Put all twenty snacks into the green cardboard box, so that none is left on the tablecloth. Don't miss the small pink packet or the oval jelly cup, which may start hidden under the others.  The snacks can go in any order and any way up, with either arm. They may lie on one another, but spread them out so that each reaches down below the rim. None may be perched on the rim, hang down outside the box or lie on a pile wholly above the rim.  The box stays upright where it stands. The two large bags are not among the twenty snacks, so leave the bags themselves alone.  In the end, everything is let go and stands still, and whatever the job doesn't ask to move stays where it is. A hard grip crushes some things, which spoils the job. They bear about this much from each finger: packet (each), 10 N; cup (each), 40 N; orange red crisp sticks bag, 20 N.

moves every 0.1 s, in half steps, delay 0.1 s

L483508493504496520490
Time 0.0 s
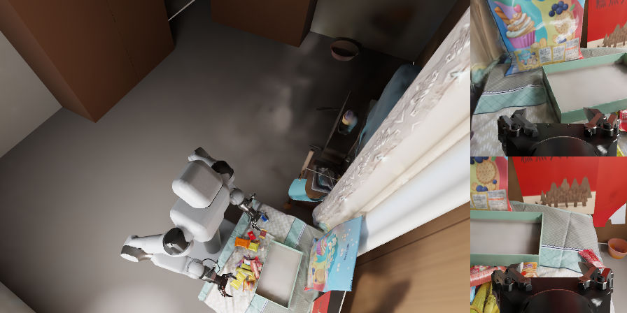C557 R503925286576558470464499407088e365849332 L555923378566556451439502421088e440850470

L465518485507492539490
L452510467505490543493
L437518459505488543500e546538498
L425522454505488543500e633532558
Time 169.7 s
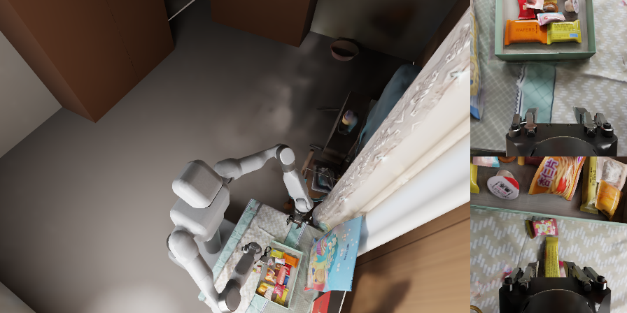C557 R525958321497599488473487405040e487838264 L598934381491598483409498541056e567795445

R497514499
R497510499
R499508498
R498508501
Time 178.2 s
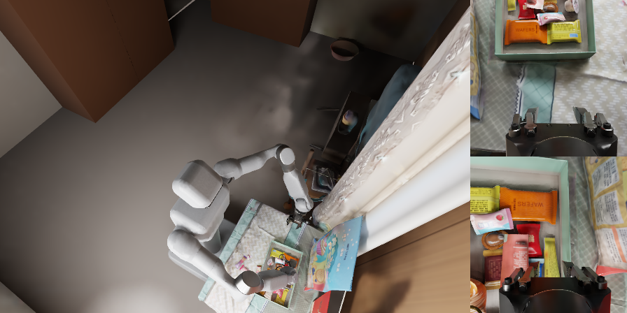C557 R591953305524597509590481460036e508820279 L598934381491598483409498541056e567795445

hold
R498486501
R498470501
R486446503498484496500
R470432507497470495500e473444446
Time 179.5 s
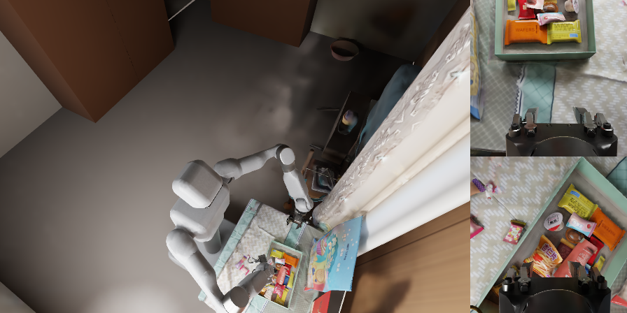C557 R553940310522597511594476526055e495799260 L598934381491598483409498541056e567795445

R384498524485452510500
R378500523485452515500e509478509
R384516521486452517500e516500517
R389532521487454518500
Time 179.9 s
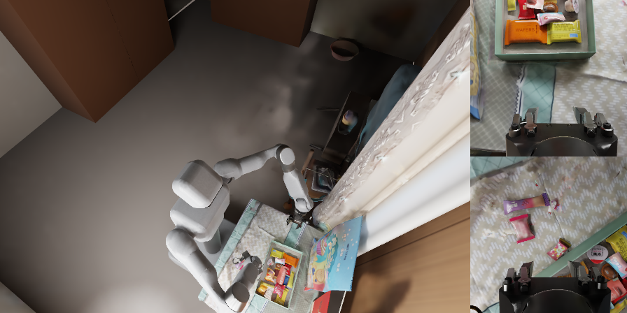C557 R530940314511599505580488559055e498794262 L598934381491598483409498541056e567795445

R422552515489462517500
R456564510493472513500e520560521
R486556499496488505500e497564499
R496542500
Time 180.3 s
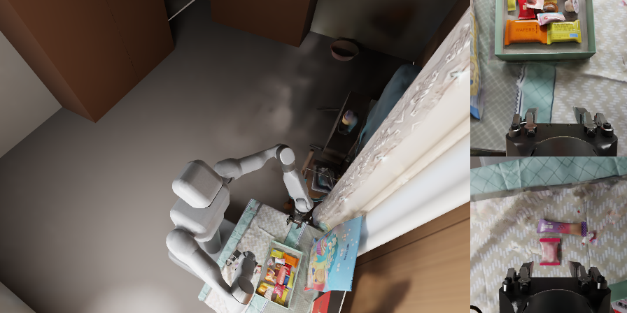C557 R517950317500600500564500577055e503800267 L598934381491598483409498541056e567795445

R504526498
R503520501e487530489
R500510500e486522487
R498504501
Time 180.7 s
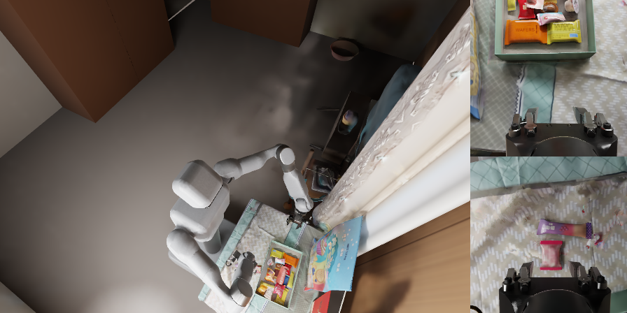C557 R517956317500600499564500577055e501807266 L598934381491598483409498541056e567795445

hold
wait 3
R499504503500502500495
R497510506500502500495
R497510506500502500495
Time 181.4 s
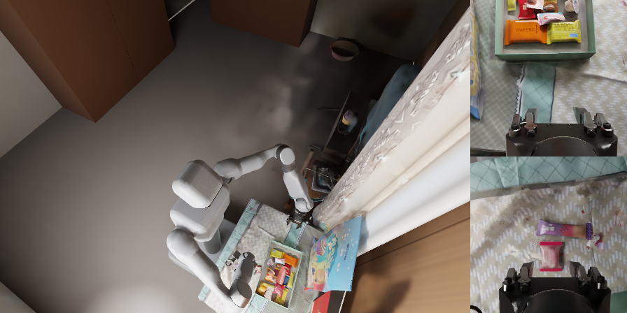C557 R517957317500600500564500577053e500809265 L598934381491598483409498541056e567795445

R498512505e486526491
R501514502e482528487
R498516501
R501514502
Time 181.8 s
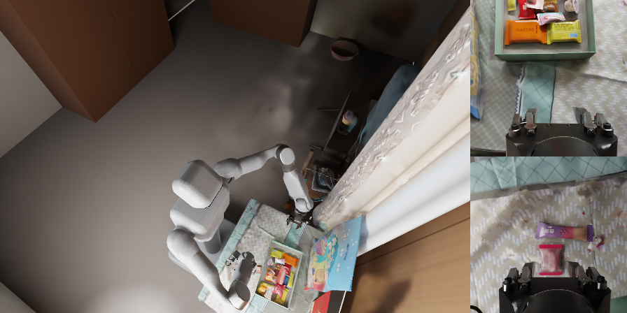C557 R516959318500600500565500576050e499813264 L598934381491598483409498541056e567795445

R501514502
R501514502e488524495
R500514500e485524492
R498510501
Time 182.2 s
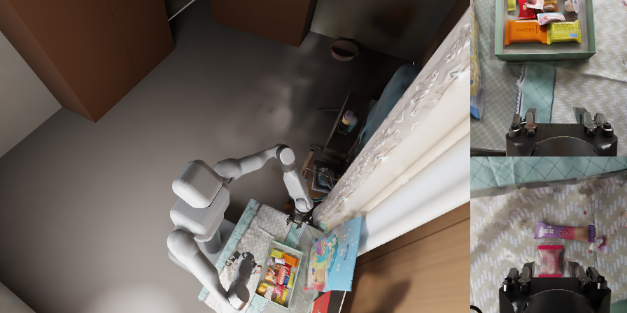C557 R516962318500600500565500576050e498816264 L598934381491598483409498541056e567795445

R501506502
R500506500
R500506500
R501506502e488516495
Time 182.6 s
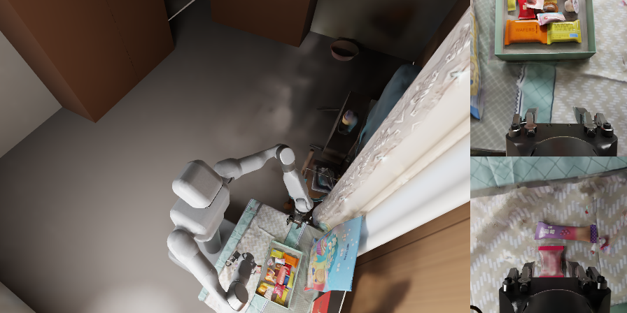C557 R516963317500600500565500576050e496818264 L598934381491598483409498541056e567795445

R501506502e487518493
R500500500
hold
hold
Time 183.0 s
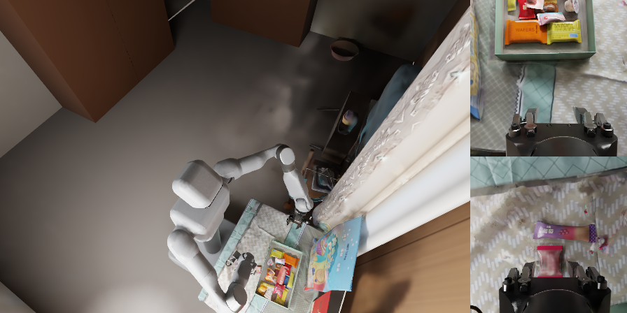C557 R517964318500600500565500576049e495820263 L598934381491598483409498541056e567795445

hold
R500500500500500500495
R500500500500500500495
R500500500500500500495
R500500500500500500495
R500500500500500500495
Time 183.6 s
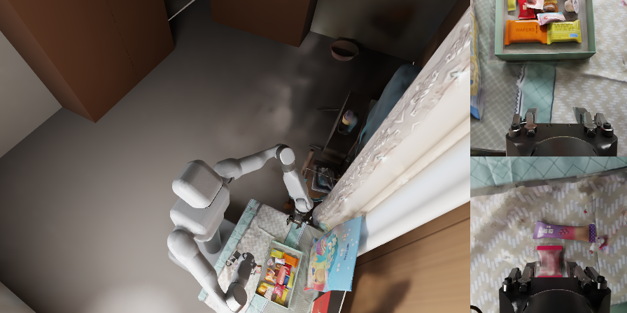C557 R517963318500600500565500576044e495820263 L598934381491598483409498541056e567795445

R499500498498500501495
R500500500500500500500
hold
hold
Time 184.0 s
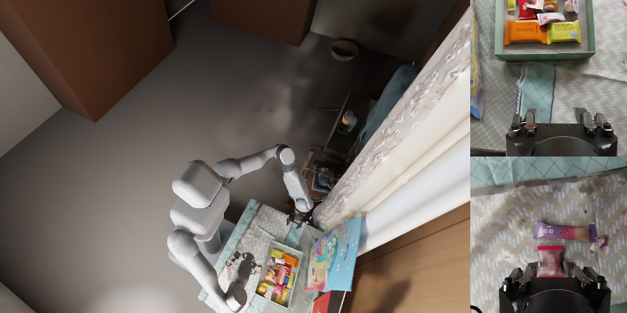C557 R517963318500600500565500576040e495819263 L598934381491598483409498541056e567795445

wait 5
R500480500
R500458500
R503428501
R506408506
R518418508504514491500
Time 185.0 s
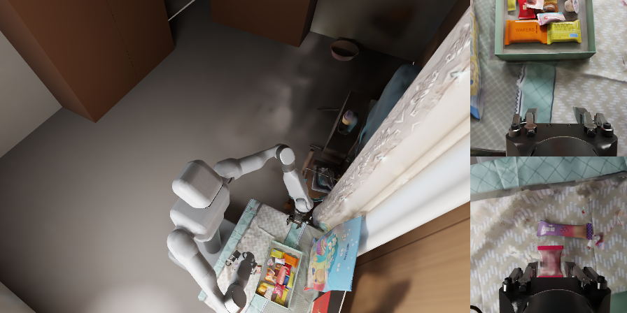C557 R517954317500600499565501576040e493813260 L598934381491598483409498541056e567795445

R528436510509528484500e446484454
R513468507509518491500e458500468
R502488508
R499498507
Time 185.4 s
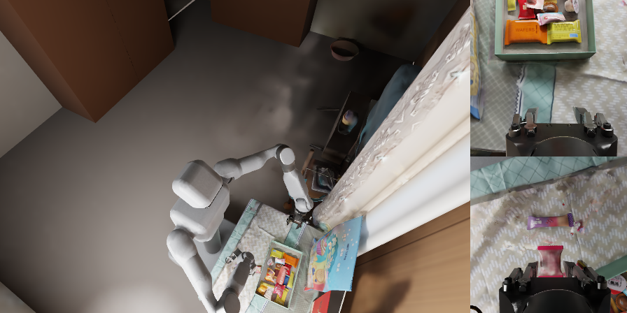C557 R520943317507600503574493567040e487808254 L598934381491598483409498541056e567795445

R500498504
R500498504
R500498504
hold
hold
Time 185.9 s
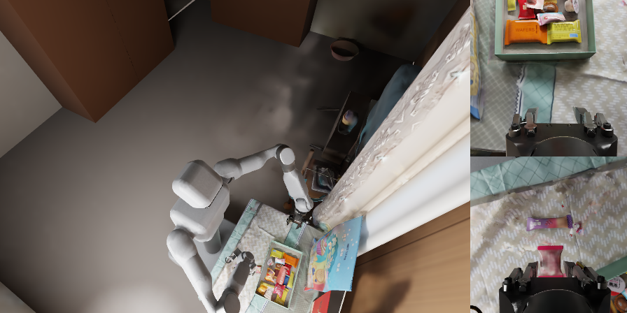C557 R520943318507600503574493567040e486809253 L598934381491598483409498541056e567795445

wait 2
R519490501508520489500
R538478502517542477500
R561482504523550479500
R583490510525548482500
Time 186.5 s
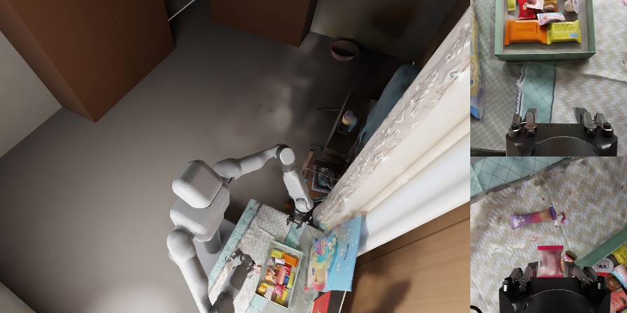C557 R526941318518598509584480550040e479811249 L598934381491598483409498541056e567795445

R607494501521550484500
R607500497520550487500
R611502499519548492500e490568515
R609504500519548497500e502568524
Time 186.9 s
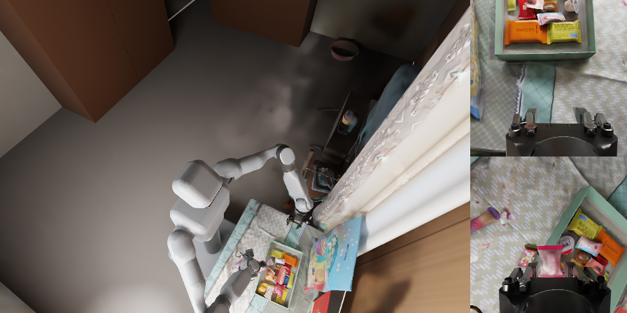C557 R546939320533593515593465514040e474821249 L598934381491598483409498541056e567795445

R611508504517550498500
R608516498514548501500
R582536501515548503500
R561552492514550504500
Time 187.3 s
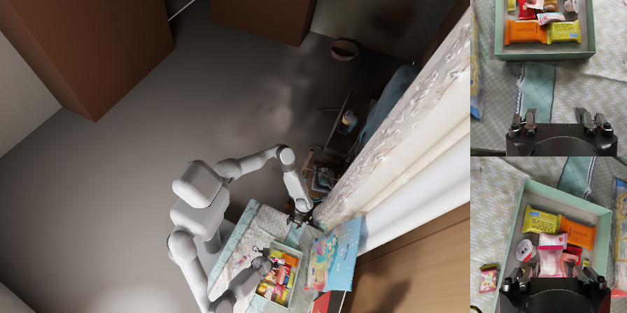C557 R568941322539591514591465477040e477834256 L598934381491598483409498541056e567795445

R525558496507530505500
R514548497501510502500
R506534494
R503524496
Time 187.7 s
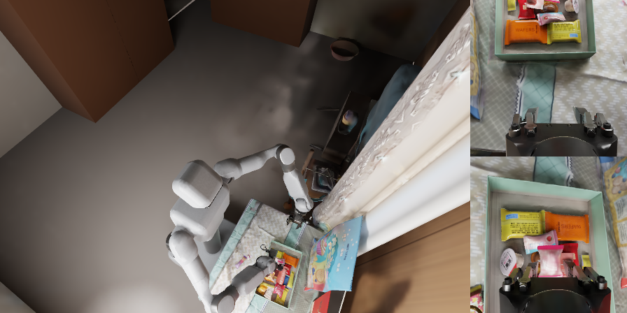C557 R573951321539591512586468459040e479843262 L598934381491598483409498541056e567795445

R501514497500500500512e513490502
R500508500500500500512e513486500
R503500496497498499509
hold
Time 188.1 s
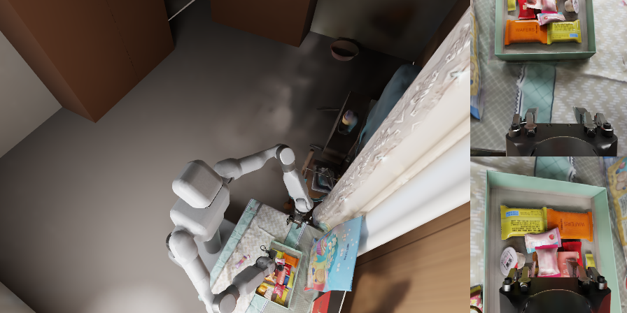C557 R573954321539591512586468459050e480843263 L598934381491598483409498541056e567795445

hold
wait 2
R500484500
R500468500
R477444503503506505500
